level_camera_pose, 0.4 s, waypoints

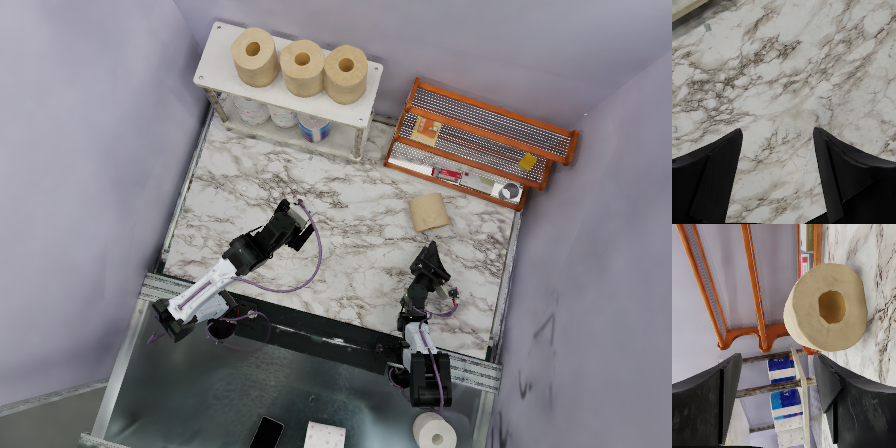R 295 1393 169, 56 16 81, -13 99 -10, 68. L -105 1274 229, 50 67 55, 72 2 -69, 66. Camera 1522, 0 98 18, 100 0 0
R574848292556516581487599490068 L474818307550567555572502431066

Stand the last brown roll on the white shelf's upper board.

R577856297557516581483598493067 L460823303548571551574500432067
